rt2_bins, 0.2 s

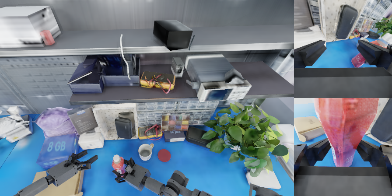R 408 167 96, 49 74 -47, 83 -56 -1, 60. L 446 310 174, 72 -55 -43, -46 -84 29, 74. Base. Camera 104 4 932, 72 0 -70, -1 -100 -1

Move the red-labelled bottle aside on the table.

0 126 127 130 128 128 128 190 128 128 128 128 128 128 0 128 128 128
